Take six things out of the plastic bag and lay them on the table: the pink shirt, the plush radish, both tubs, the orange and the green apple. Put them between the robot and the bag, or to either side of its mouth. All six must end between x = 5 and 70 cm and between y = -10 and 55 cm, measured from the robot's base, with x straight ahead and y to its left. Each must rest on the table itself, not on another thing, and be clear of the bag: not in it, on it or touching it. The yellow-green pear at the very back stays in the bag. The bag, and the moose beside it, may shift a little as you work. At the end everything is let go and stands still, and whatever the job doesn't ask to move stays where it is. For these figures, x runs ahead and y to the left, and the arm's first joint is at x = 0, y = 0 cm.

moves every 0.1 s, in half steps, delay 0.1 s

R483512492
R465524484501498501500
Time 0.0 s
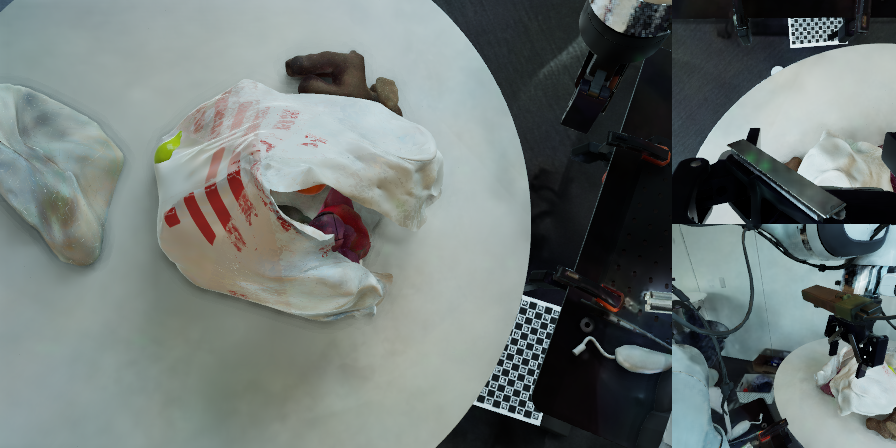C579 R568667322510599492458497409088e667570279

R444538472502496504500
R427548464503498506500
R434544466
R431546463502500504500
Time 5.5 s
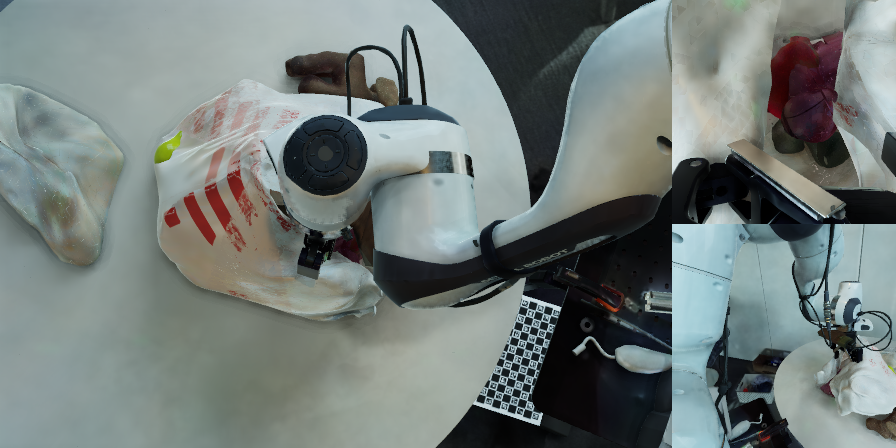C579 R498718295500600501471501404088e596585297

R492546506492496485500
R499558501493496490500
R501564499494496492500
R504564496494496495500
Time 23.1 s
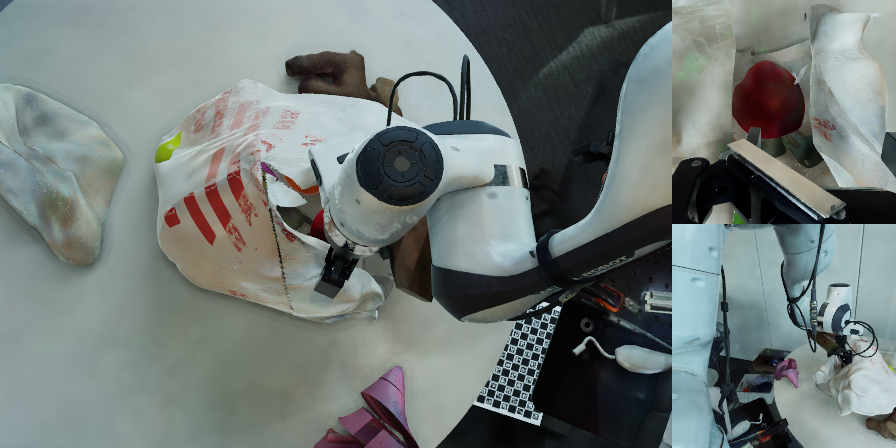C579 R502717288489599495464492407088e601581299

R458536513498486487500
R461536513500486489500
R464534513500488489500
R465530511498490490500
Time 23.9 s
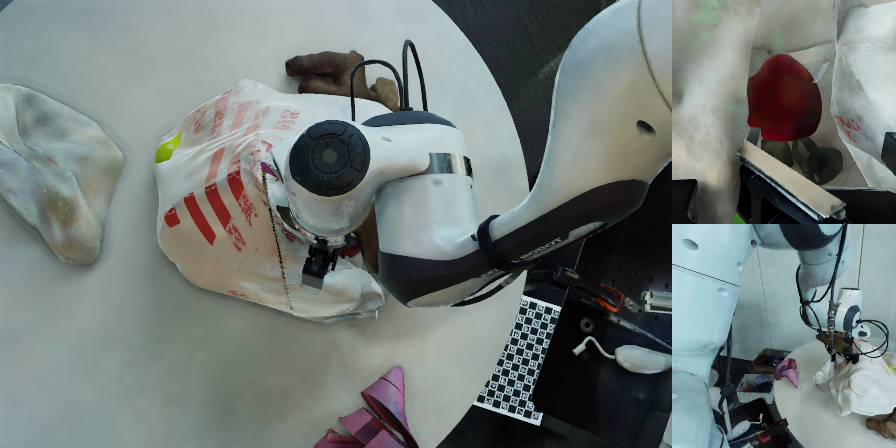C579 R499723291499600496471496405088e594587302

R469526504500490492500
R470522502498492493500
R473518500498494496500
R476514499497494497500
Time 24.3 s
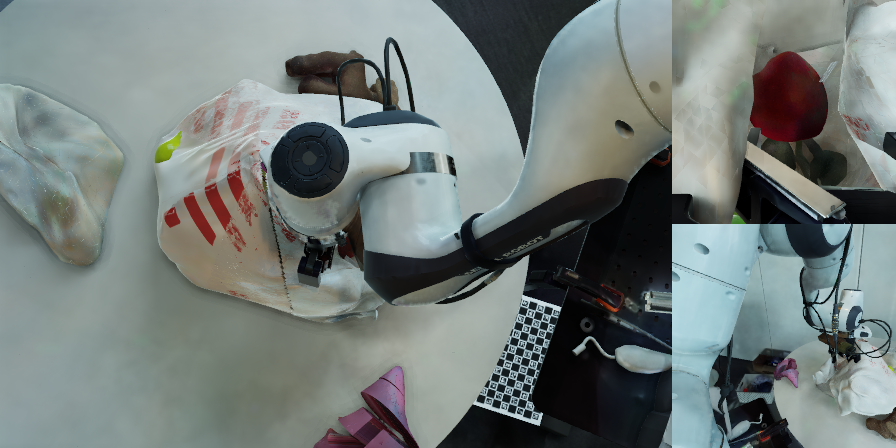C579 R499725292503600497473498404088e592589302

R477512498
R479512499
R479510499
R480510498
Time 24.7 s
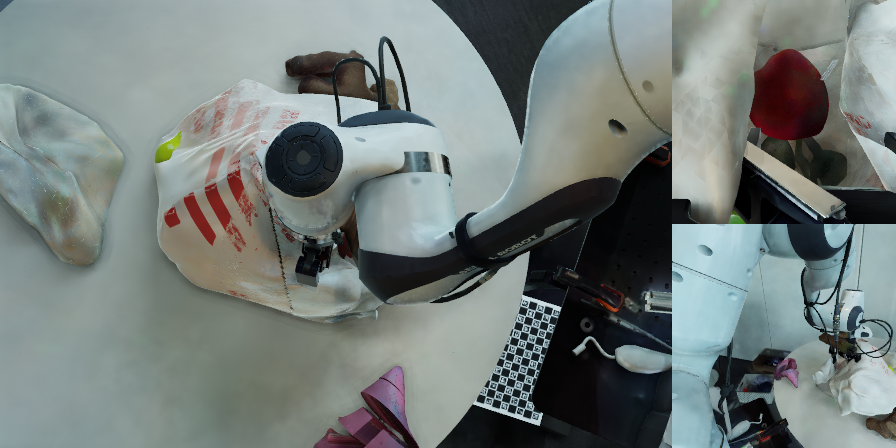C579 R497725292504600497474498403088e590590303

R486508498
R491506497
R496502499
hold
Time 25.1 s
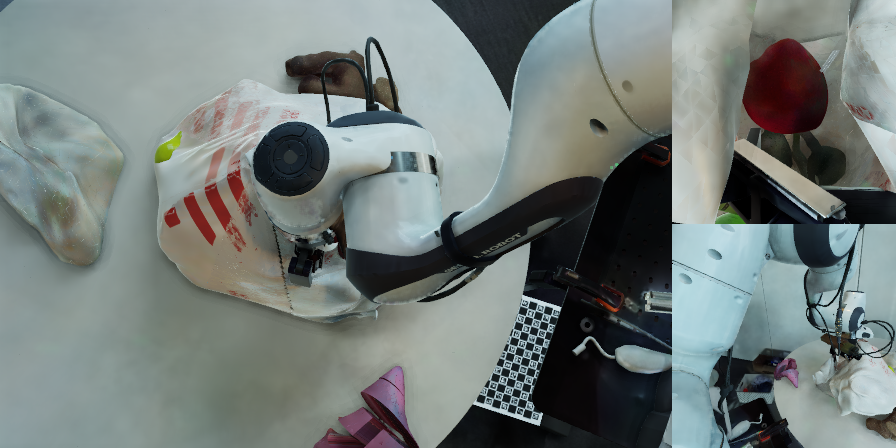C579 R495727292504600496476497403088e589592303

R501496499
R504496498
R504496498
R504496498
R504496498
R504496498
R504496498
R504496498
R504496498
R506496500
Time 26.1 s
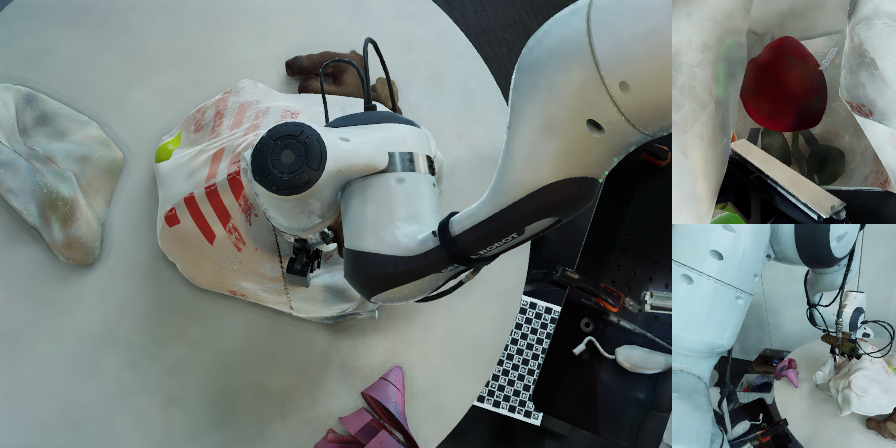C579 R495727292504600496476497403088e588593303

R504496501
R504496501
R504498501
R506498500
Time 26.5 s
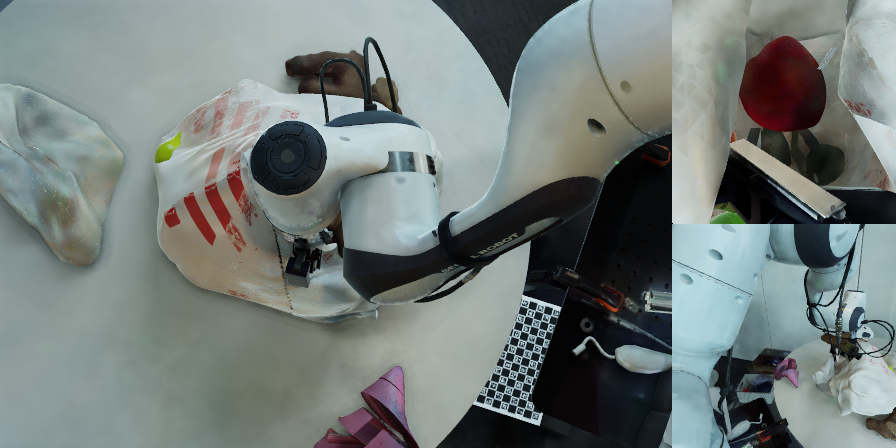C579 R495727292504600496475497403088e589592303

R504500501
hold
hold
hold
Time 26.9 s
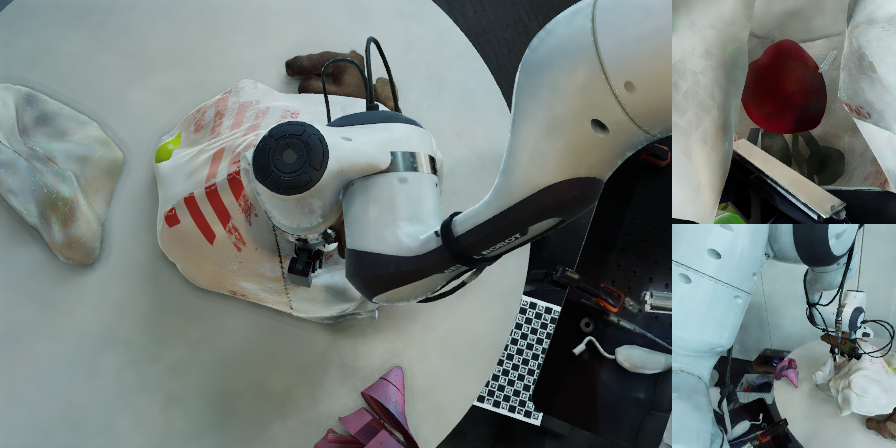C579 R496726292504600496475497403088e589592303

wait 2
R500506506500496494500
R503510511500490489500
R503514517499488483500
R495516520499486480500
R488524519499486480500
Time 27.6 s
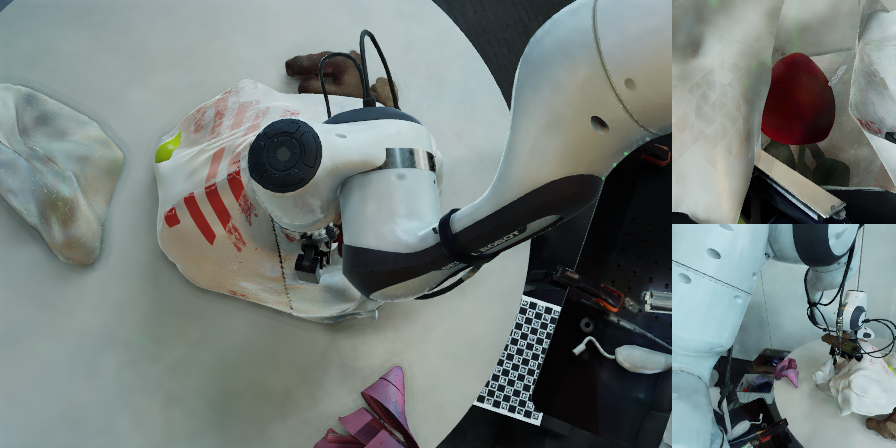C579 R499726294512599497481500402088e588593303

R482532516496484480500
R484544515498486485500
R484554515498490487500
R488566510500494492500
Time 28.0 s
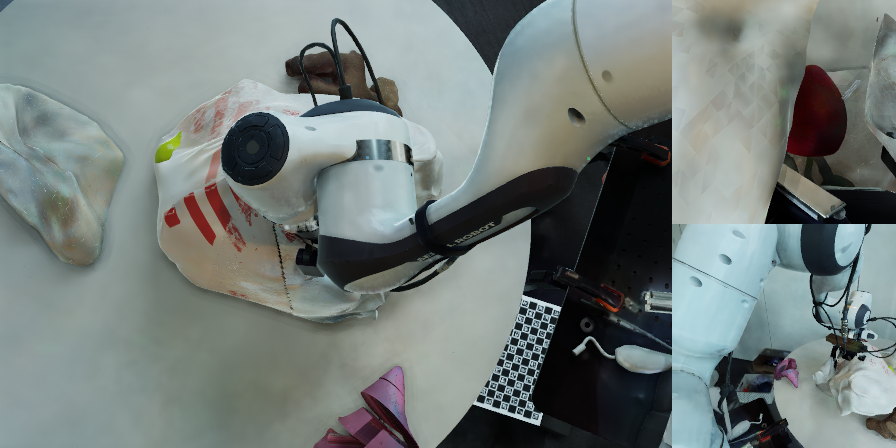C579 R500729296520598497487499401088e585596304

R490576507501496496500
R492582506
R490584505
R489586506
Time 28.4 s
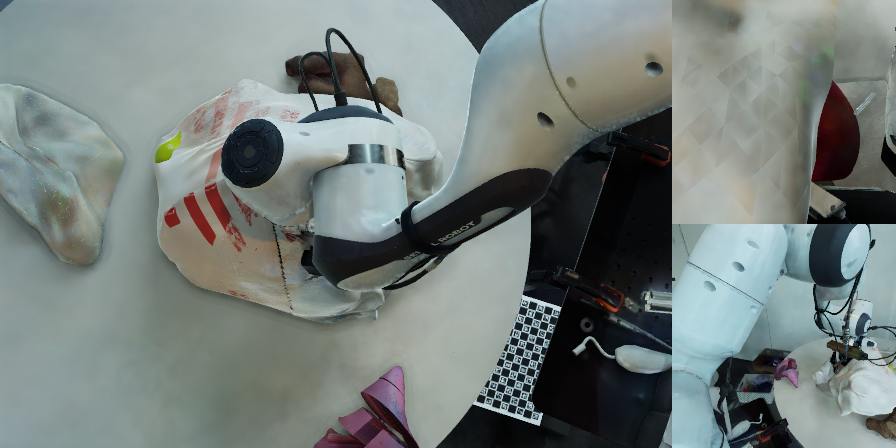C579 R503736296524597496488498401088e582600305

R489586506
R490582507
R490578507
R486560506
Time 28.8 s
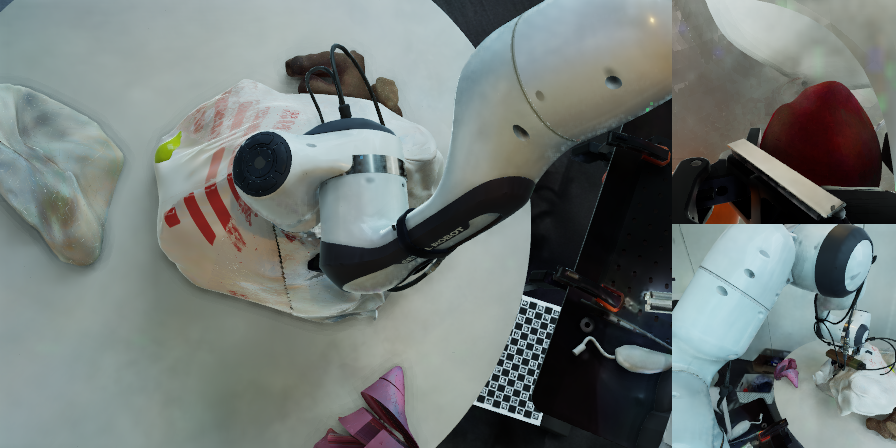C579 R504746296524597495489498401088e579605306

R483542506
R479528505
R479520505504500504500
R479518505504500504460
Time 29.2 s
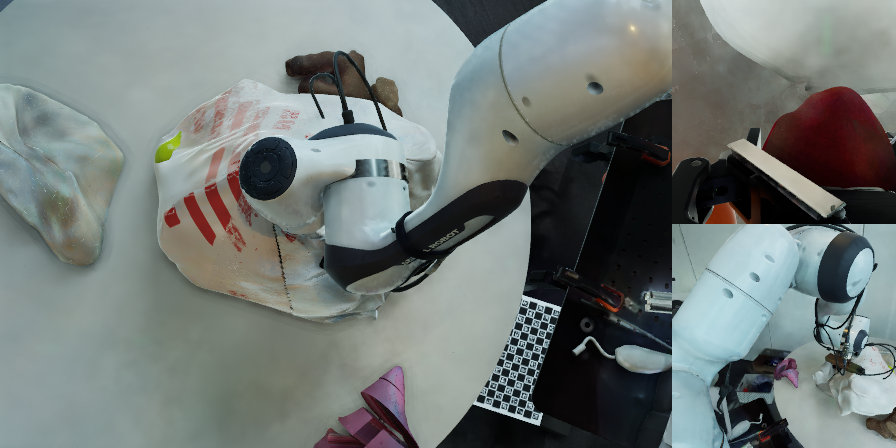C579 R505750296524597495489498401088e578607306

R479520505504500504460
R482518505506500503460
R486516501504502501460
R492512500501502501460
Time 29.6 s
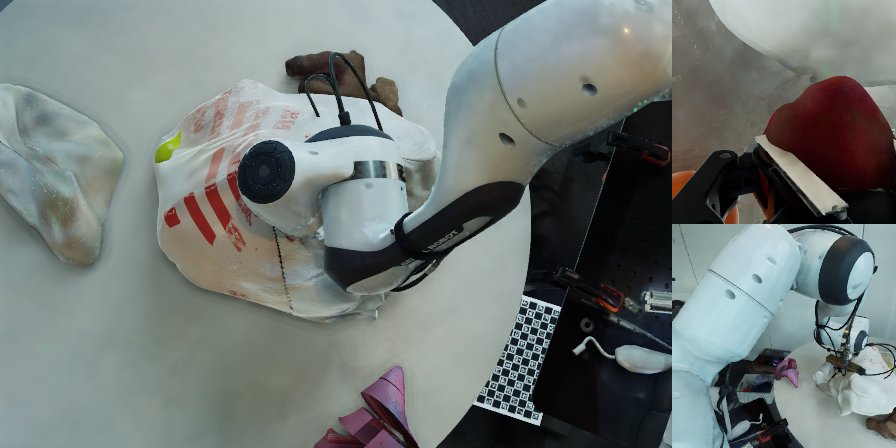C579 R503751297523597497490500401060e577608306

R496506499500502500460
R500508500500500500460
R501506499499500499460
R501506499499500499460
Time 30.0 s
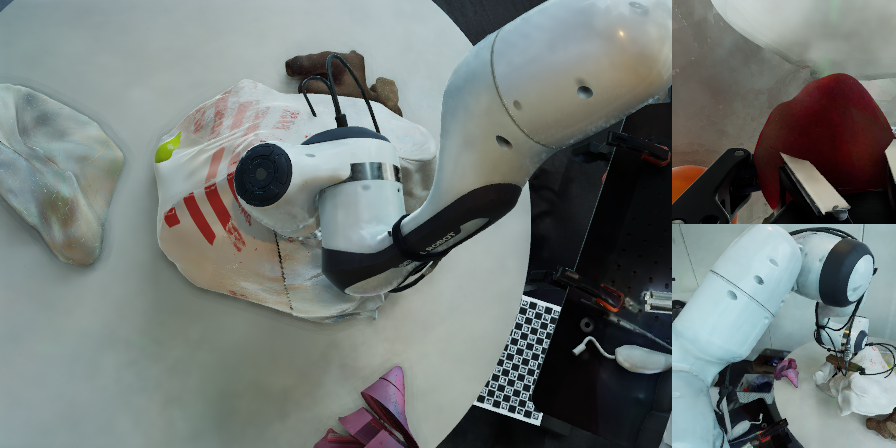C579 R502752297522597498489500401052e577609306

R501506499
R503506500
R503506500
R503506500
R503482500
R501458499
R500434500497502503490
R501412499496504507490
R500390497492506514490
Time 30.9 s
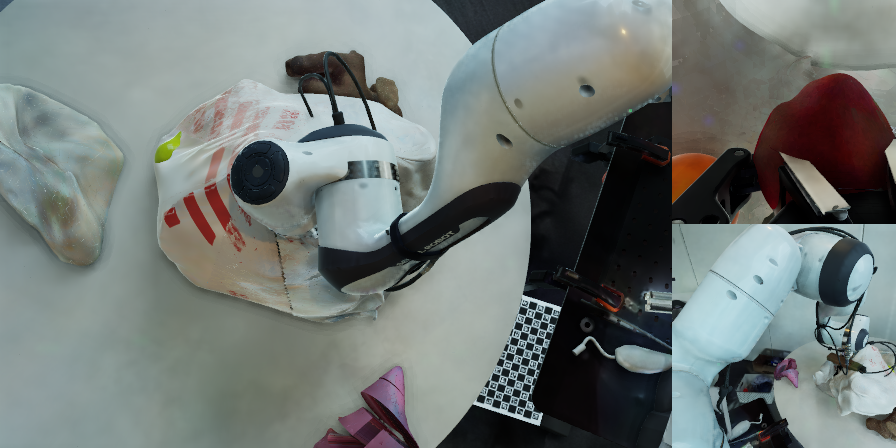C579 R500749297520598498489500401052e578608306

R504378496489510520490
R508372494487512526490
R514372494485512527490
R515382487485510527490
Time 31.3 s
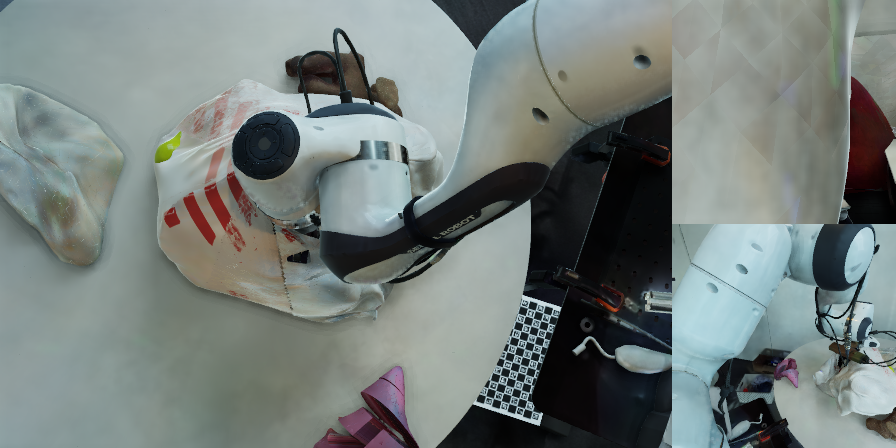C579 R493735298508600494484496401052e583600307

R515394484487508529490
R512412473487508526490
R510424463488508522490
R501442446486506517490
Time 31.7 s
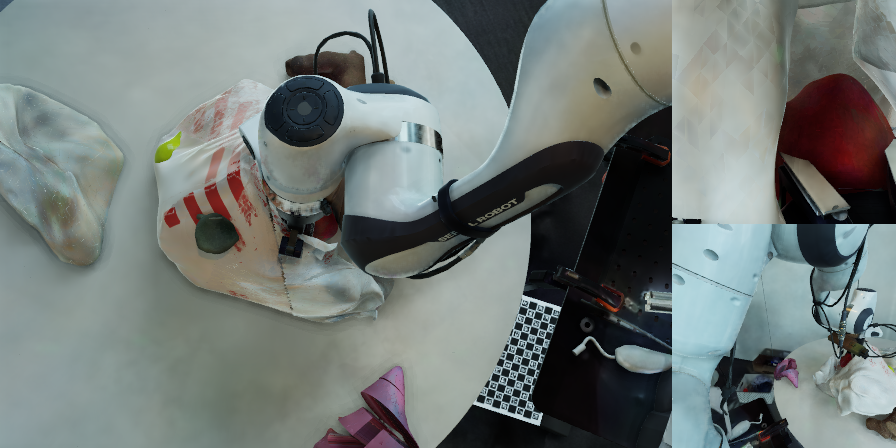C579 R489722295493599489479487403052e591591307

R492454432486506512490
R489464430486506509490
R483474427488508508490
R476482420488510508490
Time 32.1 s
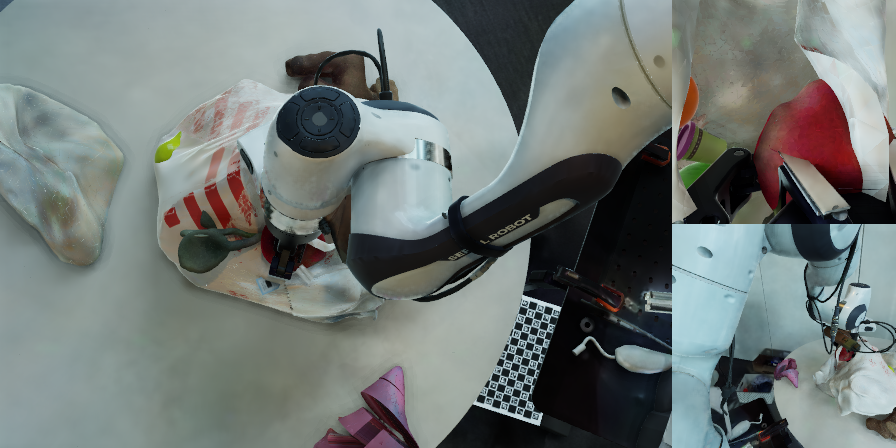C579 R485717285484597483477480405052e592590305

R469488413488510508490
R473494432489508506490
R471504432486508506490
R468512432486510506490
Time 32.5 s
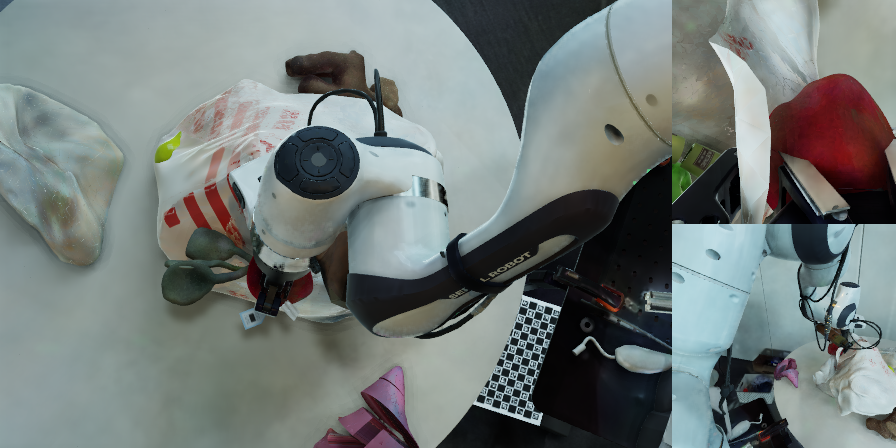C579 R481716275480596481475476406052e590591302

R471512440486508506490
R472516442493506502490
R475518444499506499490
R475524447503506497490
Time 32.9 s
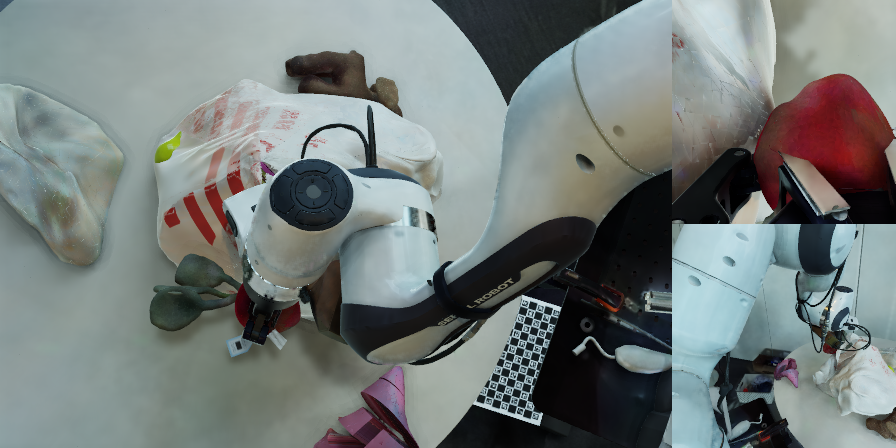C579 R476720265478595477473472408052e586595300

R477532448507504496490
R477542451511502494490
R478550453512502492490
R479562455514502491490
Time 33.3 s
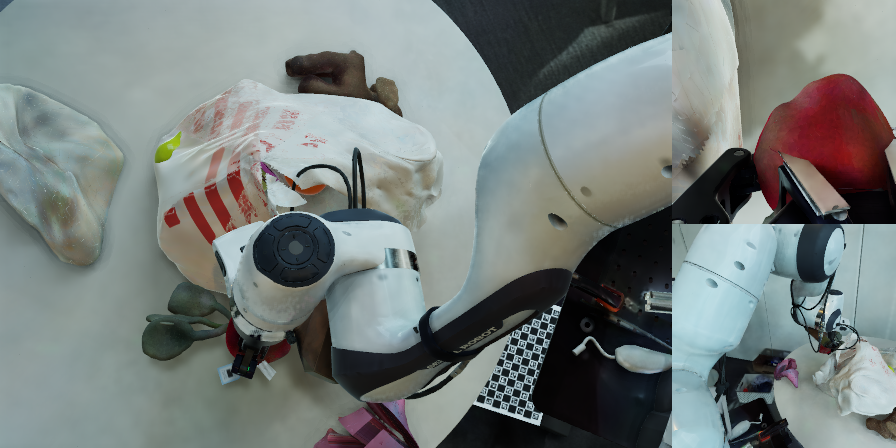C579 R473725256478596480471475408052e581600293

R480568457514504491490
R485548475512502492490
R487552479511502491490
R487554485511502491490
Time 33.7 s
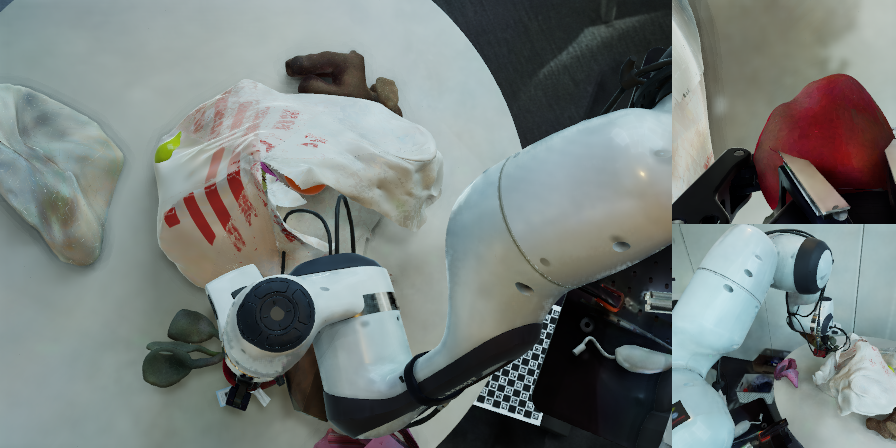C579 R471736248481597486470481407052e576608285

R488542492510502493490
R490544496508502491490
R493540499507502490490
R493536502505502491490
